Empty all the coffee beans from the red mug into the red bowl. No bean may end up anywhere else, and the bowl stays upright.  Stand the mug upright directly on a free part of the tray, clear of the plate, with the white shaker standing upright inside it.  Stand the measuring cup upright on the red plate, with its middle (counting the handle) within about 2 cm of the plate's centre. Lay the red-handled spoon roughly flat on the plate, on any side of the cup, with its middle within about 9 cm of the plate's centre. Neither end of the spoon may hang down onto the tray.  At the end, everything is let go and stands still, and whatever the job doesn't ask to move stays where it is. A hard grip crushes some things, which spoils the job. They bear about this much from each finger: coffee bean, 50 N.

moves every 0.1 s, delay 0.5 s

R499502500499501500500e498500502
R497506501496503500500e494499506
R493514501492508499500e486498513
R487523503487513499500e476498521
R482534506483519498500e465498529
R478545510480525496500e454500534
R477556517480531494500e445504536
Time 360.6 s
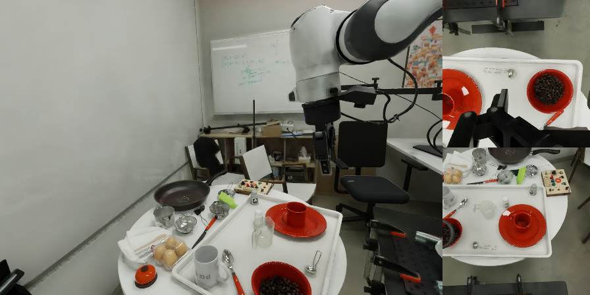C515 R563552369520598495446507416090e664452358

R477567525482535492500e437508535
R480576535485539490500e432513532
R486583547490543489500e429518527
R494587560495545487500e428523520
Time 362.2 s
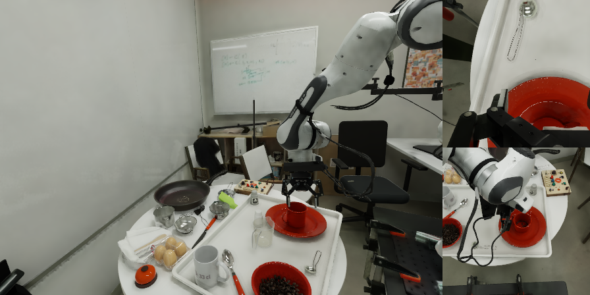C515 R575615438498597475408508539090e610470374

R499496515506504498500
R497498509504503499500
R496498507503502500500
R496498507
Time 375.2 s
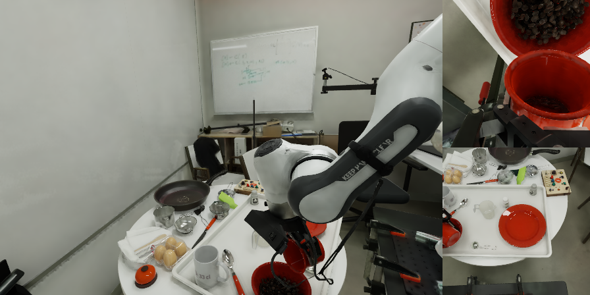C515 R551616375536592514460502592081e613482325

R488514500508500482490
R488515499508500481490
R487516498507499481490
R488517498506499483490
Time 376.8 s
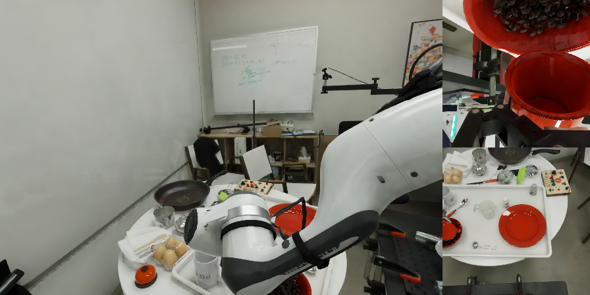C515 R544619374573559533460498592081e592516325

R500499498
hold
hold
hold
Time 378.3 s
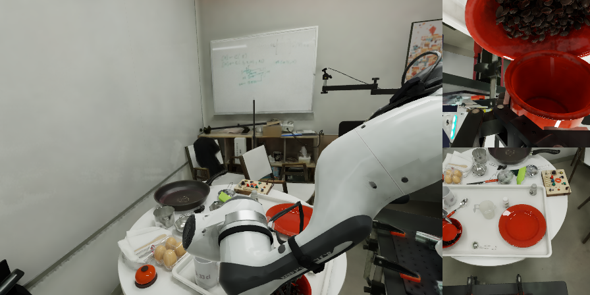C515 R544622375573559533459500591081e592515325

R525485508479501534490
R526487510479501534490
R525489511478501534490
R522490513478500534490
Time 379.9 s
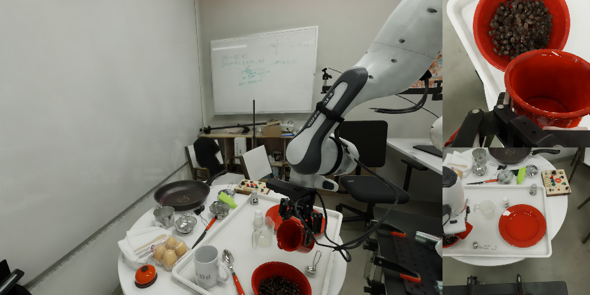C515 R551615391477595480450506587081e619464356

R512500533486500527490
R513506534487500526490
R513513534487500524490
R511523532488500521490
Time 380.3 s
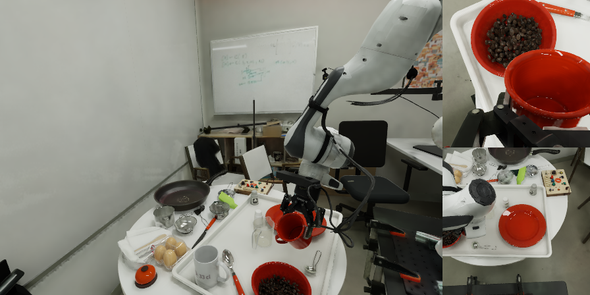C515 R551613396457583466445506584081e618464365

R508532530489500519490
R506543523492500513490
R505551517494500509490
R503550510496500504490
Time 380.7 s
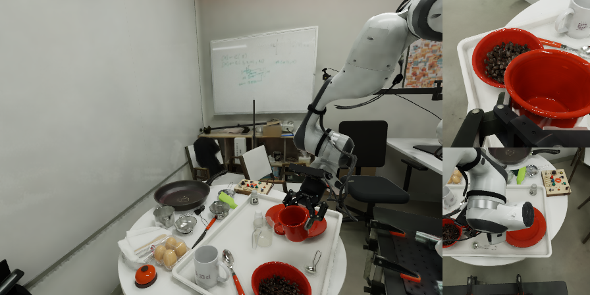C515 R553610403435559452442503581081e612469377

R501545506
R501533506
R501521506
R502513507
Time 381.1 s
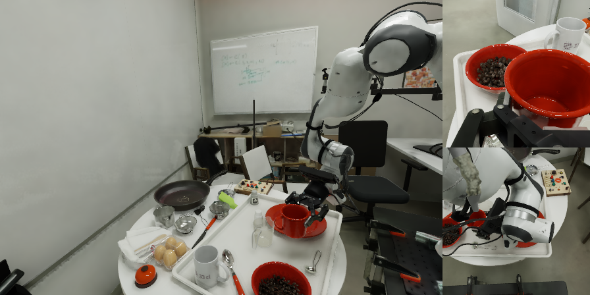C515 R555615409426540446441499581081e602481388

R503509508
R504508508500503499490
R505509507500503498490
R505508506500503498490
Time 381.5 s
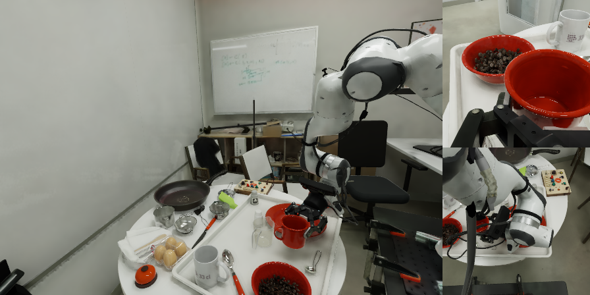C515 R555624409426537444439499579081e595492393

R504507504
R502504502
hold
hold
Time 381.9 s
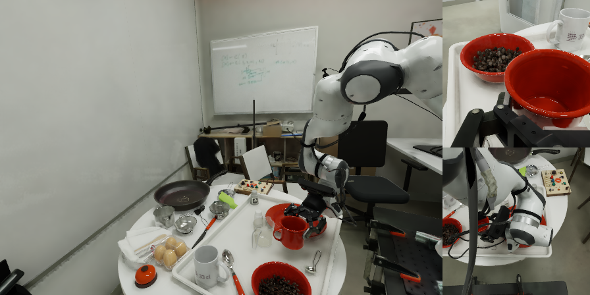C515 R555624410426537444440499580081e594493393

hold
hold
hold
R499510499
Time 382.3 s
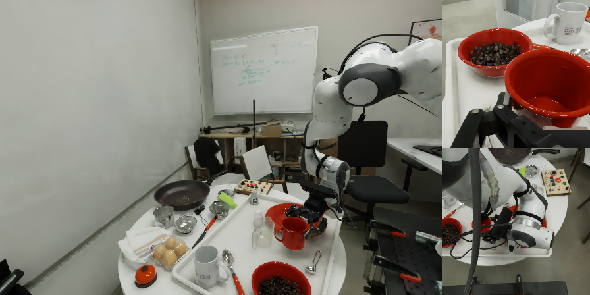C515 R556626411425538446441500581081e594495394

R499521499
R500529500
R502534501
R503530502
R503524502
R502515502
R501507502
R500503502
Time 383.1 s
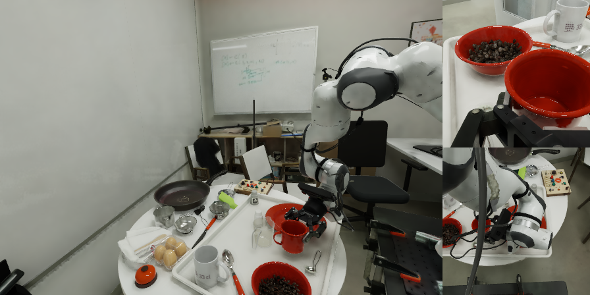C515 R555631410425538446442501581081e592498395

hold
R501501501500499502514
R501501501500499502509
R502501501500499502509
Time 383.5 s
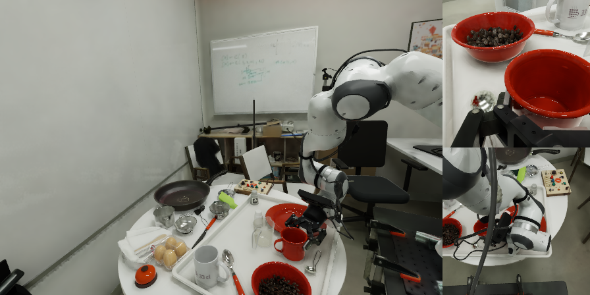C515 R556637410425539446442502581081e591503396

R502501500500499501505
R512498507
R521494513
R529486519502497499500
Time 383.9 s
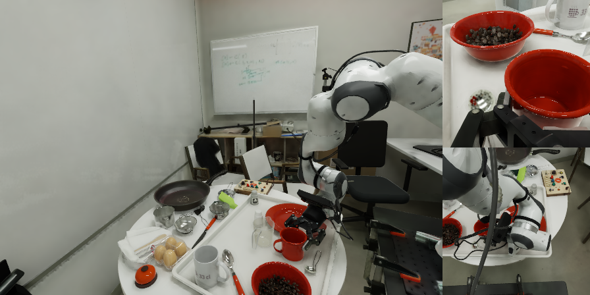C515 R555637411425538445441501581085e590504397

R535479523503495498500
R529469519508488496500
R521461512512483495500
R505454504516477494500
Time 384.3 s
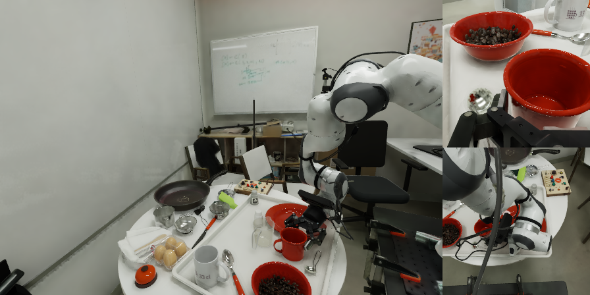C515 R557637412425537446442500581090e591504398

R493452498519473493500
R478459494521472491500
R468466492522472491500
R457477492520475491500
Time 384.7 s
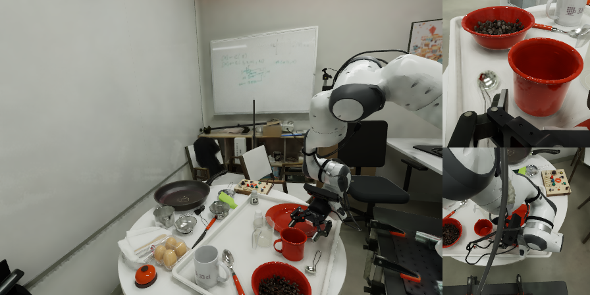C515 R567632419430541442435497576090e593501399

R451486493519477491500
R447493495517479491500
R446498497517480491500
R444500499517481491467
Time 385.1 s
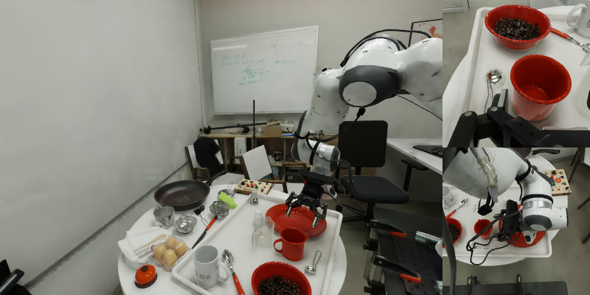C515 R562620419449555434417488554090e594492389

R442503501518481492467
R440505501518481492469
R439507501518481491479
R437507502518481491490
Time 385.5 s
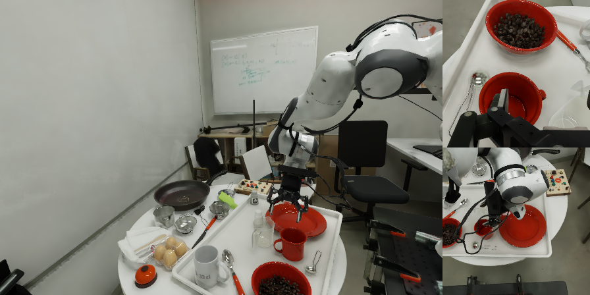C515 R545616416467568434406485531090e593488378

R435507502519481492500
R435508503519481492500
R436509503519481493500
R442511502517483494500
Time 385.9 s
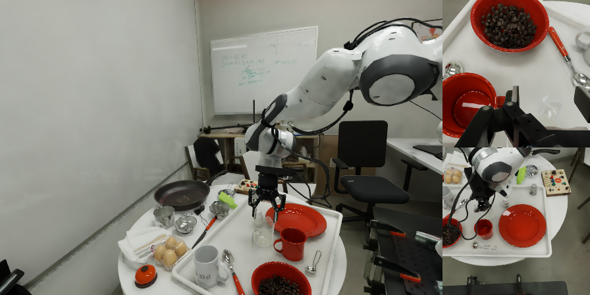C515 R528615414483578440401486510057e590493372

R448513501515485494500
R462520500511490495500
R473526500508493496500
R485526500505496497500
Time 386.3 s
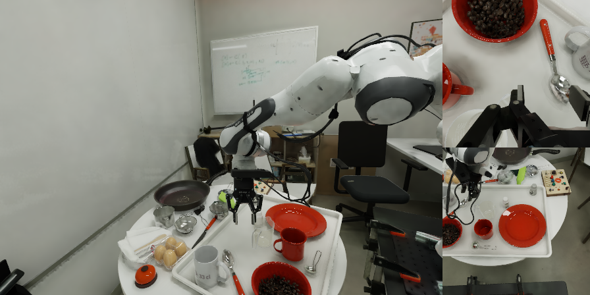C515 R511616412499587450401492488057e585502369

R491524500504498498500
R492512501504500499500
R490502502503501500500
R488495502503501501500
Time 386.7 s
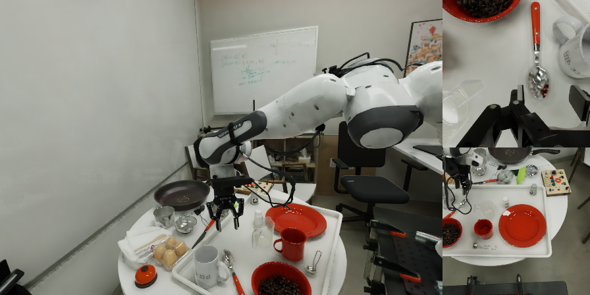C515 R499622410507592460403497475057e581513369

R487492502503501501500
R488493502503502501500
R489494502503502501500
R491495502503501500500
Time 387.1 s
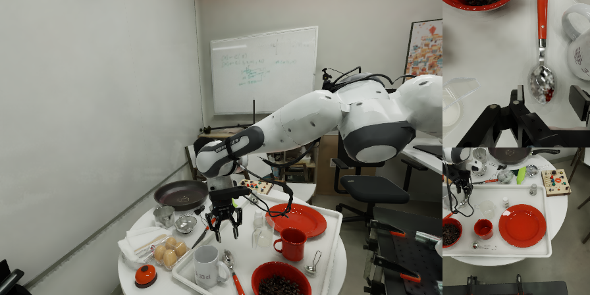C515 R500630410511592461404500473057e580519370

R495497502
R498499501
R499500501
hold
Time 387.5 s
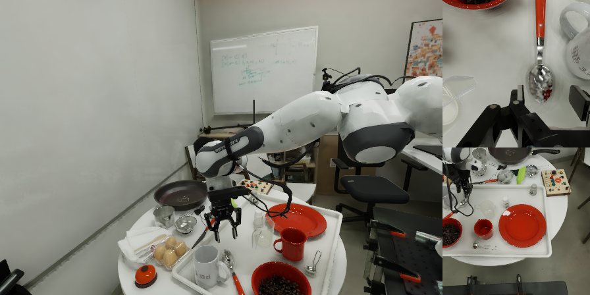C515 R498629410510592462404500473057e580519370

hold
hold
R503512496
R506522493
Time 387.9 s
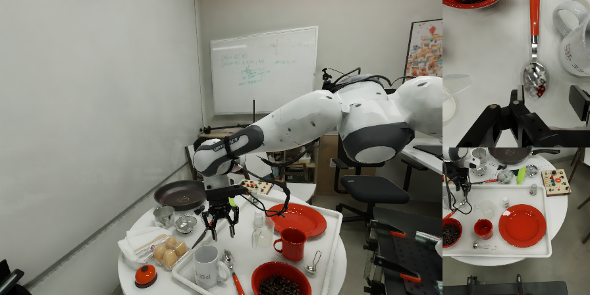C515 R496628411510593464404500474057e580519370

R508536489
R510545487
R509543488
R506537490
R503525492
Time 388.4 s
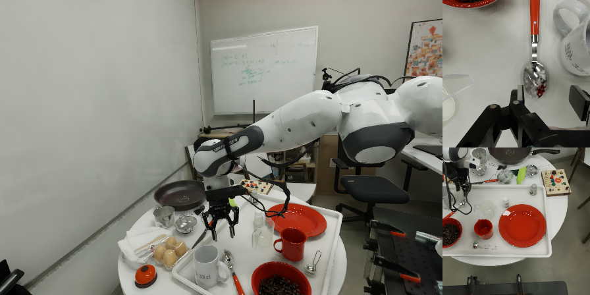C515 R496630410510593464404501474057e580521370

R501516494499501503500
R498508495499501503500
R498503496499500503500
R499500497
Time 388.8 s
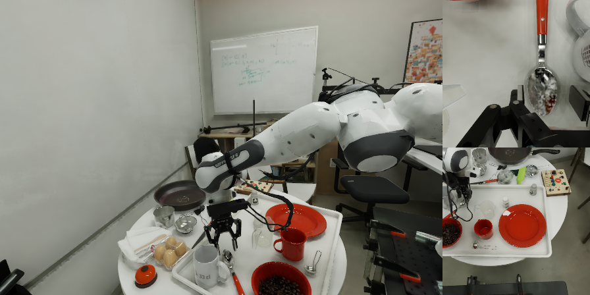C515 R499643407512593465404503474057e579525370

R499500497
R499500497
R499500497
R501500498499499502460
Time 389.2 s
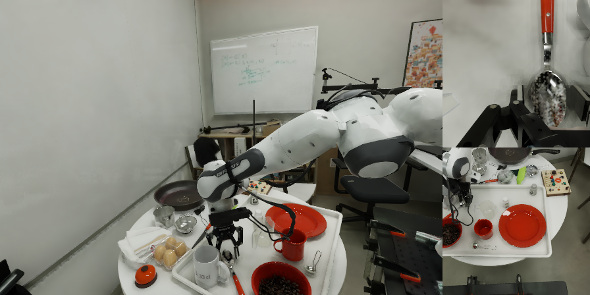C515 R500647406512593465403502474057e579527369

R502501499500500501460
R503501501500500500460
R503500502500500500460
R503500502500500499461
R502500501500500499461
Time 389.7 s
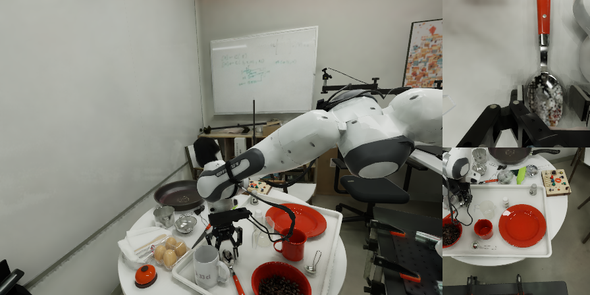C515 R498647405510593464403500474054e579527369

R501491507500500499461
R499481514
R502468521
R506456524
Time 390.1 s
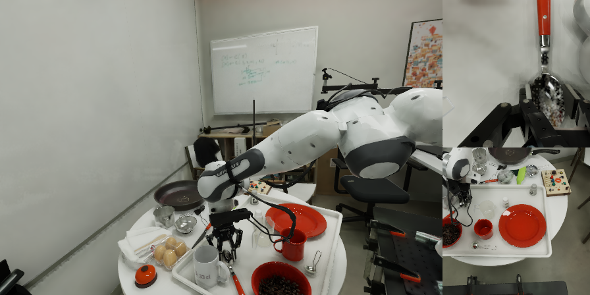C515 R499647405509593463403500474039e579527369

R510452520
R514452516497499499490
R514465508497499498490
R512477500497499498490
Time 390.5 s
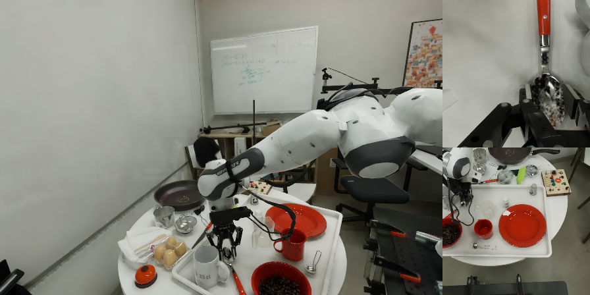C515 R499645409509594466403500475039e579526369

R510487495497499497490
R509493494497499497490
R508494494497499497490
R507493494497499497490
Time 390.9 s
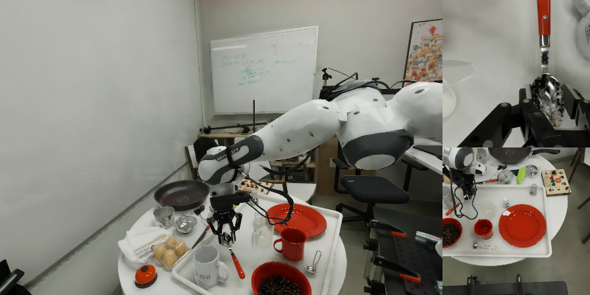C515 R500634417507594466403499475039e579522370

R505493495498499498490
R502493496
R500495498
R500498499
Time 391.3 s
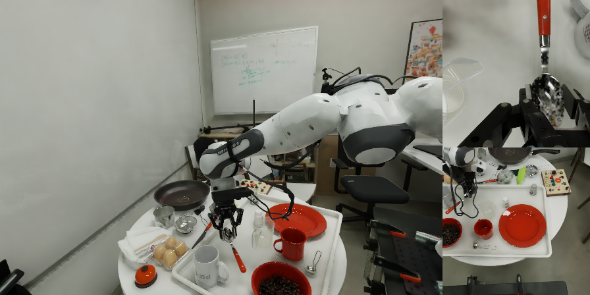C515 R501632417508594466403499475039e580519370

hold
hold
hold
hold
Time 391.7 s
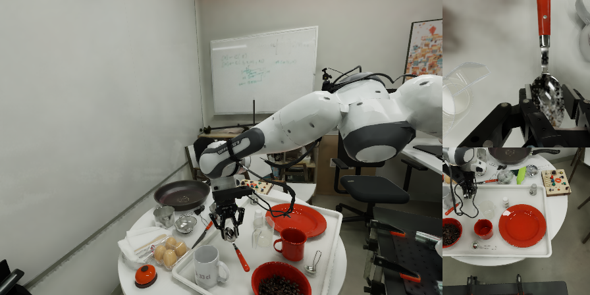C515 R502631415510593465404501473039e580518370

hold
hold
R503488506
R507476511500501500490
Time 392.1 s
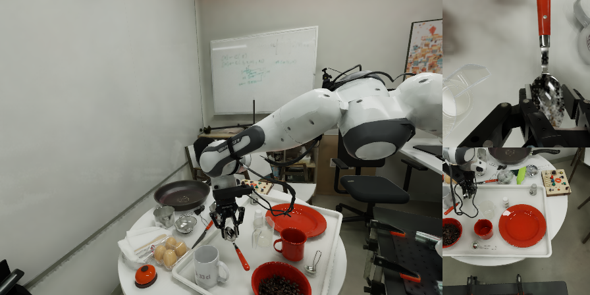C515 R503630415510593464403500474039e580517371

R519463522500504501490
R530453532499506502490
R546459541497510504490
R556468545496512506490
R564482546495514507490
R564491546495516509490
R561496547496517511490
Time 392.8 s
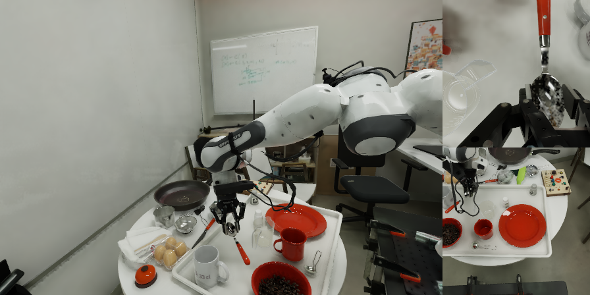C515 R505624421509593464403500477039e582512372

R559497549497517511490
R557496550498518511490
R556495552498518511490
R554500553499518512490
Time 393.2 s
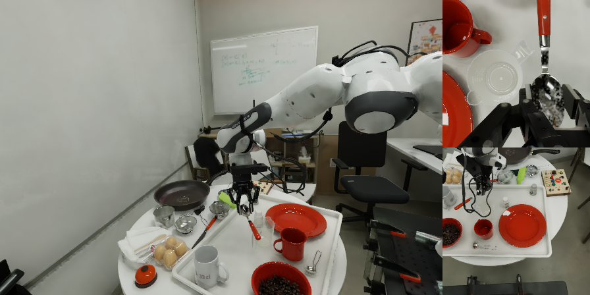C515 R523616435502591459401497490039e585502375

R552505553500518511490
R544519547500515510490
R535530540501513508490
R520543528502508506490
